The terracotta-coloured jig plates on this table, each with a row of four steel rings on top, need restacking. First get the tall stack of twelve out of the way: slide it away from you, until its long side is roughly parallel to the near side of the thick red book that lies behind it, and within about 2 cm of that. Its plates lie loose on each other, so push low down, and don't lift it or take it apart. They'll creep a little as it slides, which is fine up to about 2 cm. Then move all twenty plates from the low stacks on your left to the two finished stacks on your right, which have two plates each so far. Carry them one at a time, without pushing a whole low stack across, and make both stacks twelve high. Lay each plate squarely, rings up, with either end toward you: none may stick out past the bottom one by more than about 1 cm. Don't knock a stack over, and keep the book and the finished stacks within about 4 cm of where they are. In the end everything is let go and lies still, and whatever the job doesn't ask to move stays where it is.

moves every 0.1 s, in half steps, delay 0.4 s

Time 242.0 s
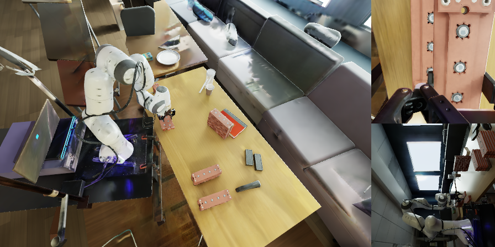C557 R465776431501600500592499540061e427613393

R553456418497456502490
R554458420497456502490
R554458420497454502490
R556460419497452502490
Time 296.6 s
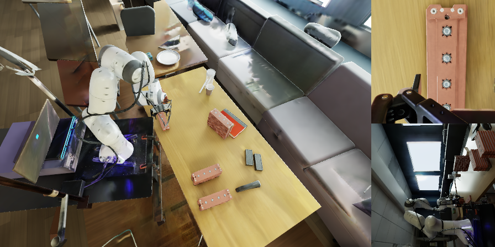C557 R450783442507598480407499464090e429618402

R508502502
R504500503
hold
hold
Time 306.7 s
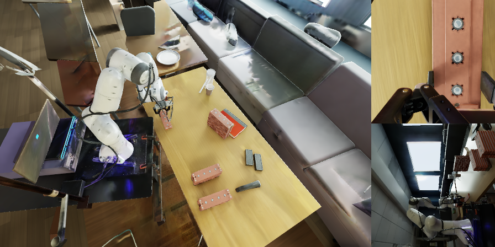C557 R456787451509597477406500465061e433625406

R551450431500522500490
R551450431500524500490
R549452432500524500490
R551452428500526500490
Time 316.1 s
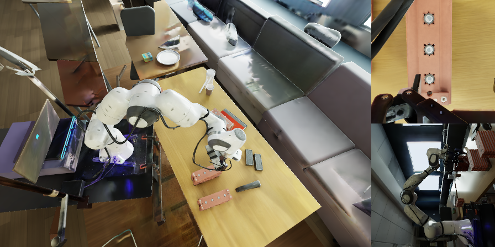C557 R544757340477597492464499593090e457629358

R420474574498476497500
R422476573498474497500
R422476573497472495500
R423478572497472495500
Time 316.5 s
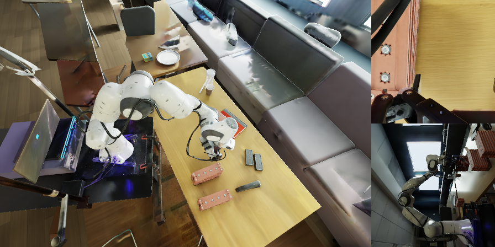C557 R535754355479598492456498590090e450621363

R423478572497470495500
R425480571497468495500
R427480570497468495500
R429482569500466496500
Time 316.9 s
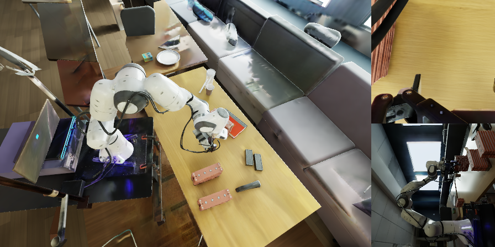C557 R527753368482598491446498584090e444616366

R429482569500466496500
R430484567500464496500
R431484566500462496500
R431484566502460495500
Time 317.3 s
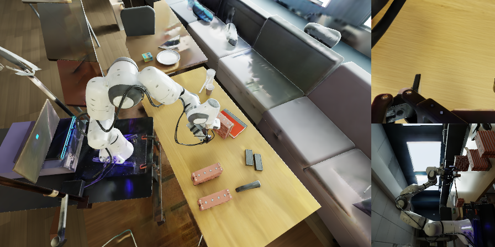C557 R519752382484598489435498576090e439612369

R433486565502460495500
R435486564501458493500
R435486564501458493500
R436486565502458495500
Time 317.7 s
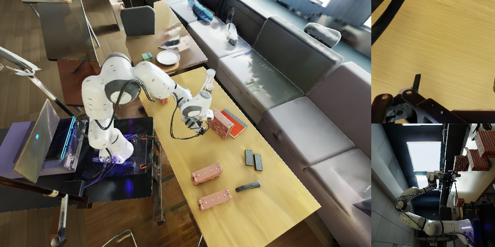C557 R511752395487599489425498566090e434610372

R436486565502456495500
R437488565502456495500
R438488562502456495500
R438490562502456495500
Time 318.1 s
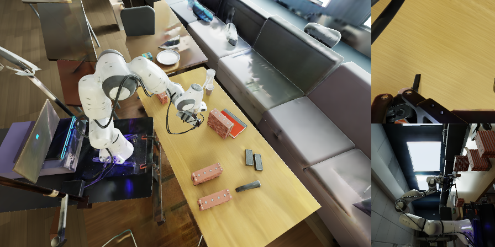C557 R504752408491599489415498553090e430608374

R441490563502456495500
R443490562502458495500
R444490563502458495500
R444490563502458495500
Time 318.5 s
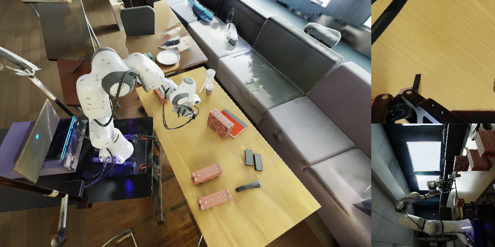C557 R497752419493599490408498539090e428607377

R445492562502458495500
R445494562503458496500
R446496564503458496500
R447500566503458496500
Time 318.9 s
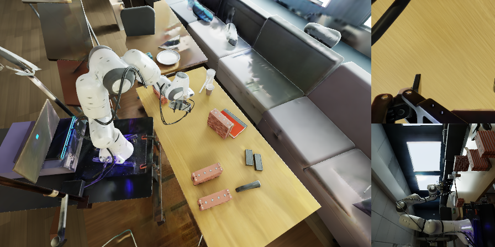C557 R488752434496600492402498521090e426607380

R448502568503458496500
R450506571501458497500
R454506574501460497500
R459506578502460499500
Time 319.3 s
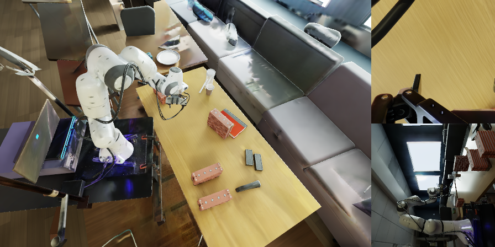C557 R480751445498600494400498504090e424607383

R460508580503462498500
R460508580503462498500
R460508580502464499500
R458508581502464499500
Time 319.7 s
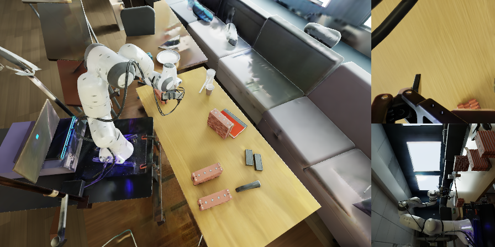C557 R471752457499600495401499488090e424608386

R458508581502464499500
R458510581501466497500
R458510581499466498500
R457510579499468498500
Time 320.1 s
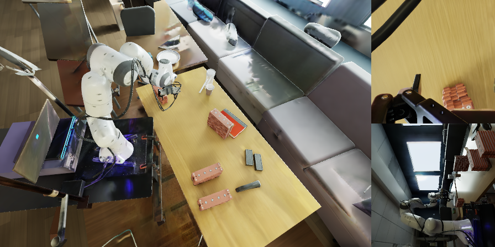C557 R464753470499600498403499474090e425611391

R457510579499470498500
R459510578497472499500
R460508577497472499500
R460510577496474497500
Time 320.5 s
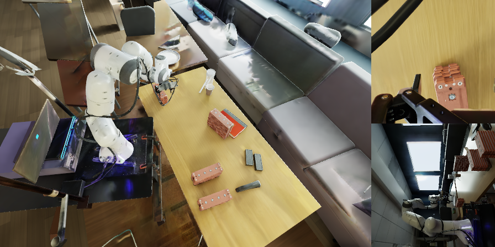C557 R456754483500600500407500462090e426614396

R464510571496478497500
R475508553495482498500
R479508544495486498500
R486506537495490496500
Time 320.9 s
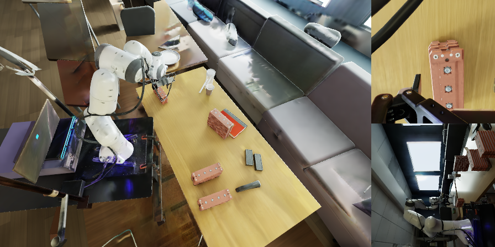C557 R449755496499600502412500453090e427618403

R488504532495492496500
R488504527495494496500
R491502521494494494500
R494502517494494494500
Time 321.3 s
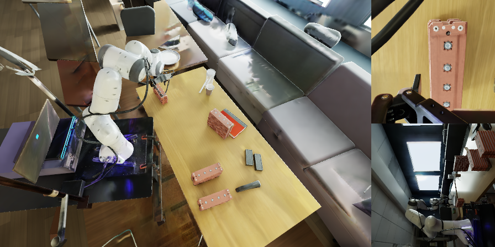C557 R444757504498600502414499449090e428622408

R496502514494496494500
R497502511494496494500
R499504510494496494500
R499504507494496494500
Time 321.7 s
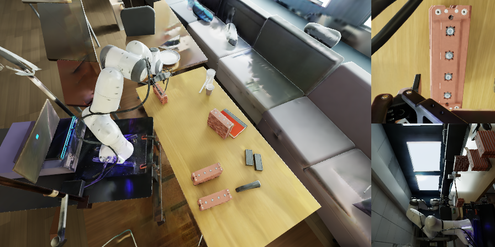C557 R441758509497600502415499448090e428625410

R502502503494496494500
R506500499494496494500
R507498496494496494500
R508496493494496494500
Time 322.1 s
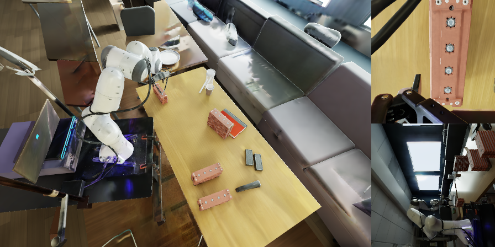C557 R440758511497600502415499448090e428626412

R508496493496494493500
R507496492496494493500
R505496493496496493500
R503496494
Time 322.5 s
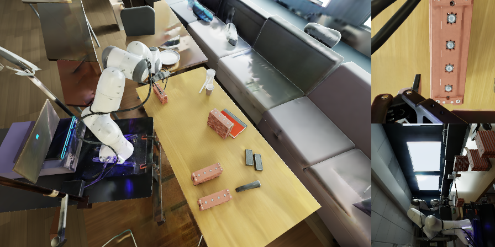C557 R439759512497600502414498448090e428627413

R503496496
R501496497
R503496496
R503496496
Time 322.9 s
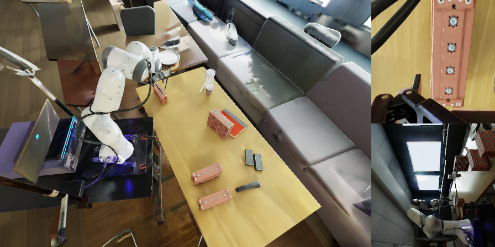C557 R440759511499600500416499447090e428627413

R501496497
R501496497
R498498497
R498498497
R498500497
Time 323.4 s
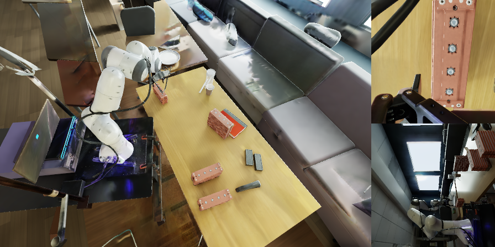C557 R441759511500600500416500446090e428627413

R498500497
R498502497
R498502497
hold
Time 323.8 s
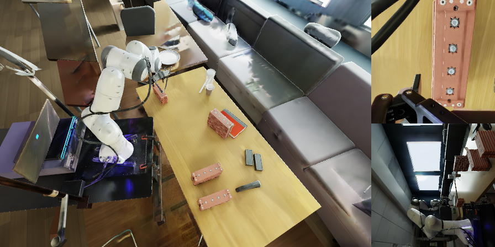C557 R440758511500600500416500446090e427627413

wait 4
R500518500
R499538498
R500566500
R498590505
R497608511504502503500
R496594514
R496572518
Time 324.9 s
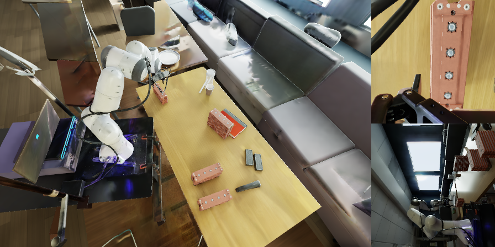C557 R441761509501600498416500446090e428628414

R500542525
R502522529
R504512528
R503512526
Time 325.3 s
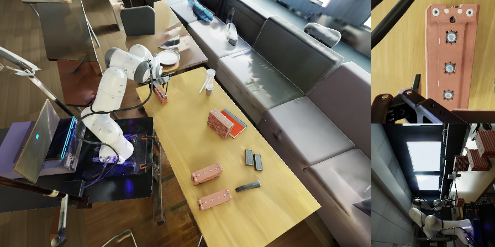C557 R440773507500600497415499447090e429632417

R502514524
R500514521
R499514514
R500510509
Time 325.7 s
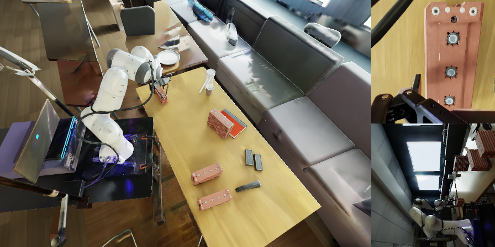C557 R440774508500600498415499447090e430634418

R502504503501500502460
R501498502500500500460
R501496497500500500460
R500494496500498500460
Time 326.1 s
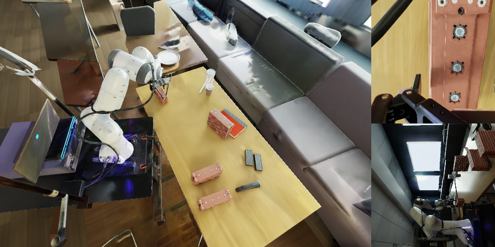C557 R440776510500600500415500447090e430636419

R500496496500498500460
R500496496500498500460
R500496496500498500460
R500496496500498500460
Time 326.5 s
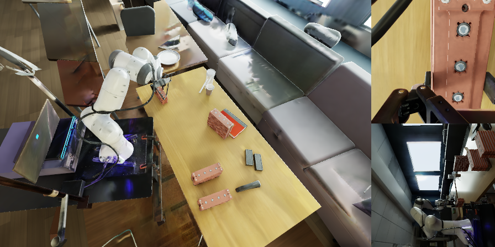C557 R440776511500600500415500447062e430637419

R500496496
R500496496
R500496496
R500496496
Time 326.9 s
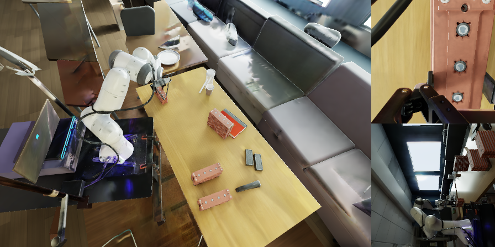C557 R441776511500600500415500447062e430636419

R500480496
R499464494
R510450472
R519440448
R529444424498504501490
R534450408499506503490
R532456405499508503490
R527462405500512504490
R524466407500514504490
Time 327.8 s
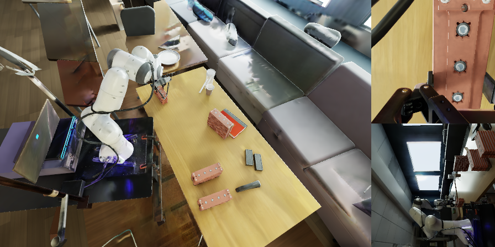C557 R444771507501600500415501447061e431632415

R523466409502516503490
R524468411502518503490
R524468411502518503490
R525468413502518503490
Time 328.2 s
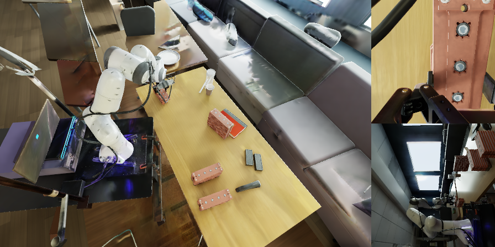C557 R450767494501600499413501450061e431625408

R528468414504520503490
R529470415504520503490
R529470415503522501490
R530470415503522501490
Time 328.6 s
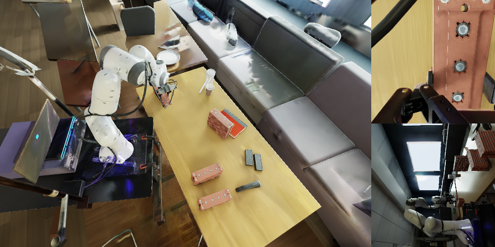C557 R456764479500600498409500458061e431618399

R531472416503524501490
R534472417503524501490
R537472418504524500490
R537474418504524500490
